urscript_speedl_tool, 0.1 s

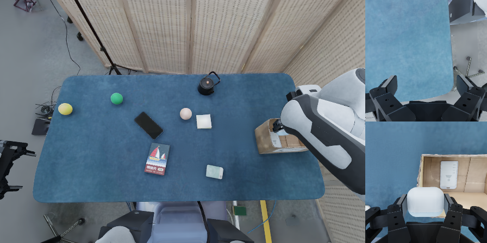R 400 614 207, 0 100 0, 100 0 8, 50. L -467 508 40, 0 100 0, -11 0 -99, 85. Camera 833, 0 93 36, 100 0 0

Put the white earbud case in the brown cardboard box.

speedl(in_tool([-0.021, 0.103, 0.095, 0.00, 0.00, 0.00]), a=5) # right
rq_move(224) # right
speedl(in_tool([0.000, 0.000, 0.000, 0.00, 0.00, 0.00]), a=5) # left
rq_move(0) # left
